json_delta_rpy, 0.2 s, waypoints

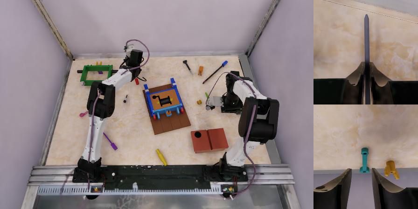R 307 -407 57, 0 -19 -98, 100 -3 1, 32. L 618 156 50, 82 24 -53, 29 -96 0, 8. Camera -159 -17 945, 49 3 -87, 0 -100 -3

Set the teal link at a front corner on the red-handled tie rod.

{"right": {"position": {"x": 1.8, "y": -23.7, "z": 1.6}, "rotation": {"roll": -3.0, "pitch": -0.4, "yaw": 0.1}}, "left": {"grip": 0.00}}
